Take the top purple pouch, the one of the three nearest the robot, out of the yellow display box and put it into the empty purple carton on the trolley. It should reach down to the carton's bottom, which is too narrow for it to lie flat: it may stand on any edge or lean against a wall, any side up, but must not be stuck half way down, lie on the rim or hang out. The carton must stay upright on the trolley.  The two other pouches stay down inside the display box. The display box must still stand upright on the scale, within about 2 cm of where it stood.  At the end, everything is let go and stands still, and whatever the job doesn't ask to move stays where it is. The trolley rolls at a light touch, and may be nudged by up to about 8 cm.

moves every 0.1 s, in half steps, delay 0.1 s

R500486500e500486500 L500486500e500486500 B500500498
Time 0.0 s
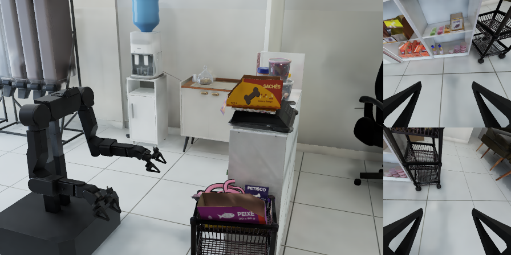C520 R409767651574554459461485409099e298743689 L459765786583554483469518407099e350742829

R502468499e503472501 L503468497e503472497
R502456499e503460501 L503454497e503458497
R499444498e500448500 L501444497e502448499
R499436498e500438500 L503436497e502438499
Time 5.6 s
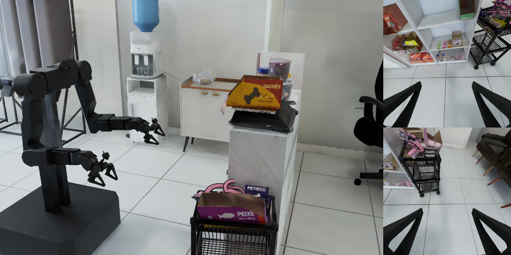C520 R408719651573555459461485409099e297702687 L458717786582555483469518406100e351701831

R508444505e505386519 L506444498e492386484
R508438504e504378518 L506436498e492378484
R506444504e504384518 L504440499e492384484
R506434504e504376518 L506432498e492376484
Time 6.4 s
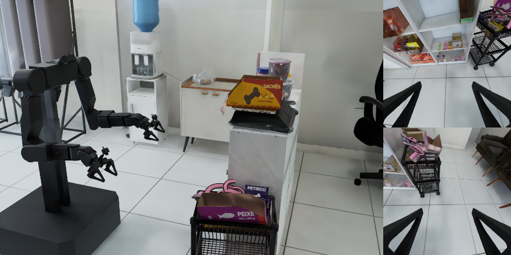C520 R408713651573555459461485409099e297696687 L458711786582555483469518406100e351695831

R506438504e504378518 L506436498e492378484
R506444504e504384518 L504440499e492384484
R506444504e505384519 L506440498e492384484
R506450504e504388518 L506448498e492390484
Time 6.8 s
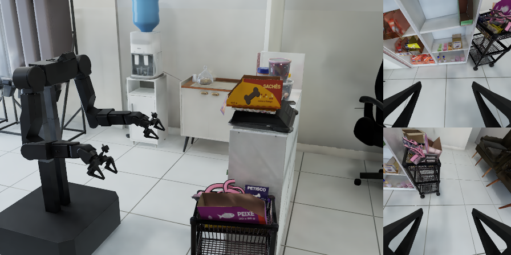C520 R408710651573555459461485409099e297693687 L458709786582554483469518406100e351693831

R506454504e504394518 L506452498e492396484
R503462503e504400518 L504460499e492402484
R503468503e504406518 L502464499e492406484
R501468502e504412516 L501464497e493412486
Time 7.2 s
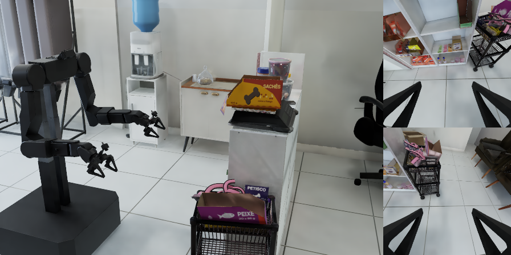C520 R408707650574553459461485409099e297690687 L459706785583553483469518407099e351689831

R501468502e504418516 L501464497e493418486
R501466504e504424516 L501466497e493424486
R501468504e503430514 L499466498e493430486
R500468500e502434510 L501466502e494434489
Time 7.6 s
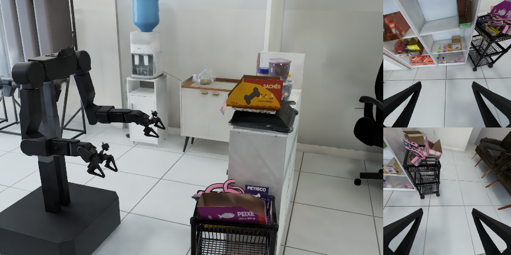C520 R409707651574554459461484409099e298687688 L459706785582554482469517407099e351687830

R497468499e501440508 L501466502e495440493
R497468499e501446508 L500468500e496446495
R500466500e500452506 L500468500e496450495
R498466494e501456502 L499466498e497456497
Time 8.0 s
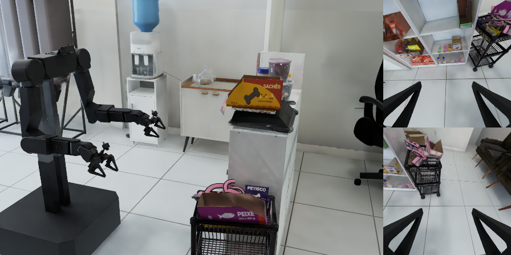C520 R409707651574554460462484409099e298684689 L459706785582554482469517407099e351684830

R497466492e498462501 L500466500e497462499
R498470494e498468501 L500470500e498468501
R498476494e498474501 L500476500e500474500
R498482494e498480501 L502482499e500480500
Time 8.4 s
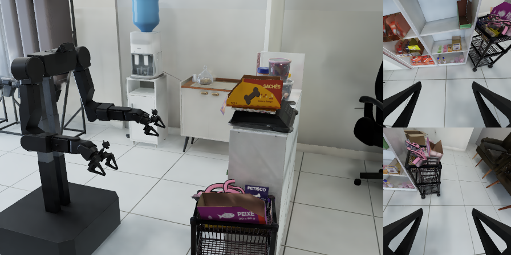C520 R409705651574554460462484409099e298681689 L459703785582554482469517407099e350681829

R498488494 L502488499
R500492494 L502492499
R498494494 L500496500
R498496494
R500496494
R500494494 L502496499
R498496494
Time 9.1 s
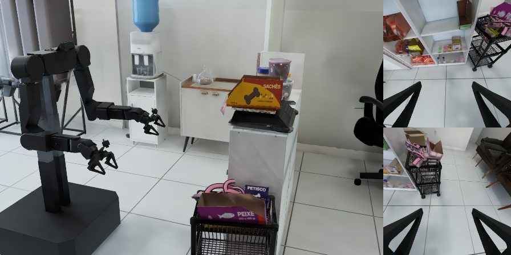C520 R409704651573555460462484409099e298680689 L459702785582554482469517407099e350680829

R498496494
R499496496
R499498496
R499498496
R499498496
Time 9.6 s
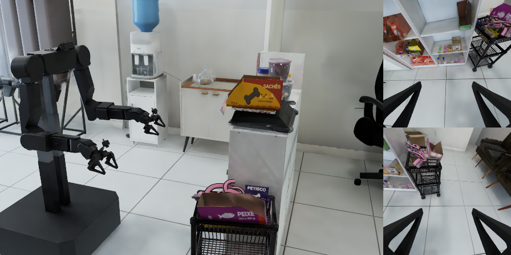C520 R409704651574554460462484409099e298680689 L459702785582554482469517407099e350680829

hold
hold
hold
R503488503499498503460 L496486495502504499460
R507480506498494505460 L494474489506510498460
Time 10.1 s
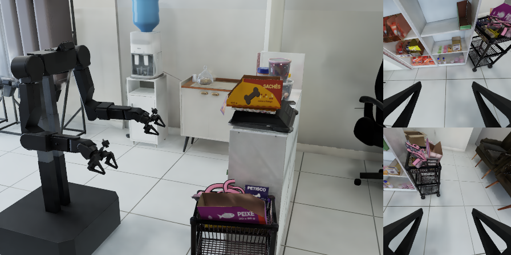C520 R409704651574554459461484409099e298680689 L459702785582554482469517407099e350680829

R519448516494486507467 L488436479512522491460
R529422521489478510487 L483410472517530487460
R547384530483470511500 L475374462522540483460
R555372546484464514500 L466358449523548483470
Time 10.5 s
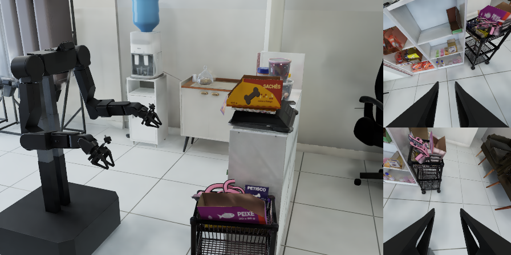C520 R410697652570562464471479407050e301678684 L456691780580554474455526415021e354677835

R558368553484462514500 L465340445522552479490
R555368550482462515500 L471328445523552475500
R551374552483462517500 L470330441524554474500
R550376550483462517500 L463340439524554478500
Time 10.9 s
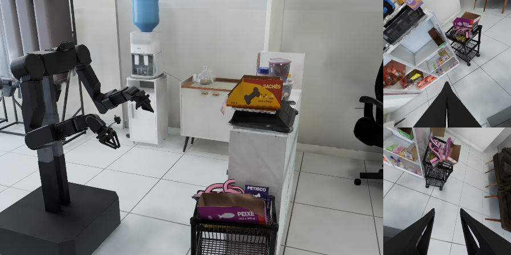C520 R417677659567569474494470405050e312673674 L449668771573554458433542439000e364671845

R548380550483462517500 L453350426524550478500
R547384547482464520500 L443360415525550476500
R546390543482464521500 L426380391522552479500
R547396540483466523500e567286354 L422392386523548481500
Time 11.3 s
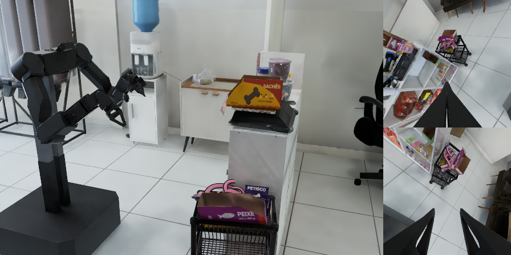C520 R427649670563577488527464410050e333655661 L438638755558557442422560480000e390655842

R534406511468470529500 L411408375520548484500e614400417
R535410515472470527500 L413414374517546483500e606386412
R540414528478468527500 L425436400520540486500
R539414524479472529500e560300507 L436446409515532490500
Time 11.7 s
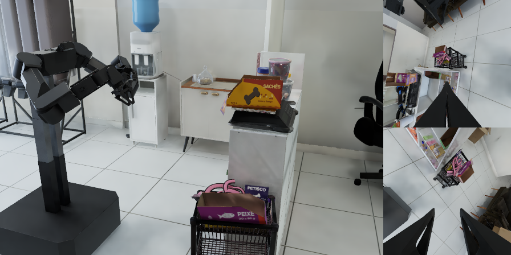C520 R434626677553585494554461425050e346613641 L422620732544561434428568514000e411636827

R541414512480478527500e554310529 L453462426512524493500e545412436
R544414514477476524500 L463470441511520494500e538408460
R539432513483480523500 L485476471510512492500
R535444508486488520500e539376569 L492488479506506498500
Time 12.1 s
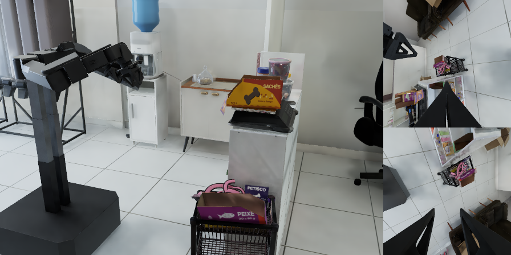C520 R440607682542591495573463442050e355581645 L411612718535563431435570531000e419621814

R528460494487494516500 L493502486505504502500e511454502
R522462490485496512500 L492504490e513446512
R515482494493498511500e515442546 L508496505504498494500
R513498489491502510500 L507500508
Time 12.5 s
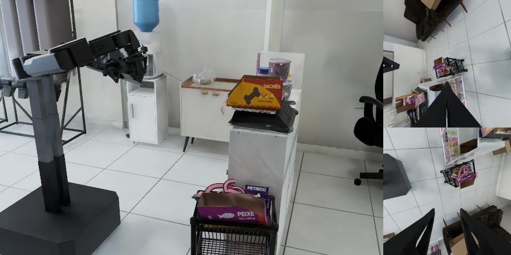C520 R446595687533594495583469454050e362562657 L410610715534564431436569534000e422613813

R507498485491502505500 L501504502e505472513
R503506490 L501504502e505472513
R500510489 L507498508
R499510492 L498494501
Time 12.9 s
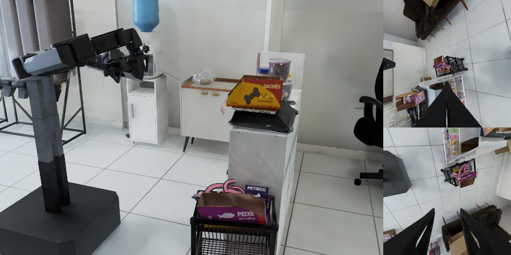C520 R447593687531595494584469455050e363558661 L411611716535565433436569534000e422609816

R499510492 L496496500
R499510492 L497496499
R500504494
hold
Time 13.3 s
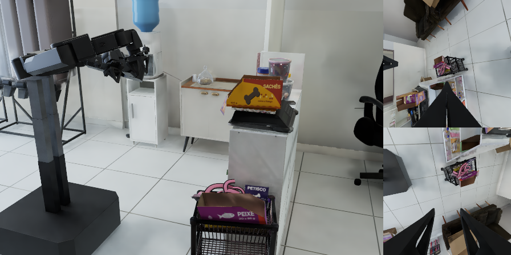C520 R447594686530595492584470455050e363558661 L411611716534565432436569534000e422609816

hold
hold
hold
hold
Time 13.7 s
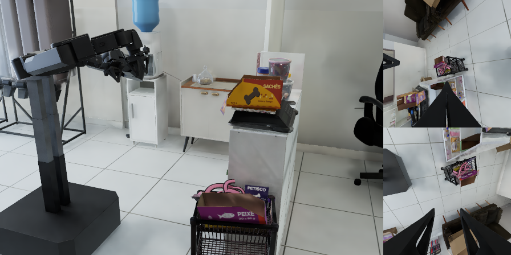C520 R447595685530595492584470455050e363558661 L411611716535565432436570534000e423609816

B505500502
B510500503
B515500504
B518499505
B520499506
B520499506
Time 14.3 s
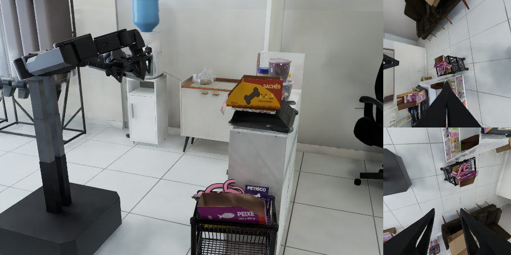C520 R450594686530595492584470455050e367558661 L414611716535565433436569533000e425609816

B520499506
B520499506
B520499505
B520499505
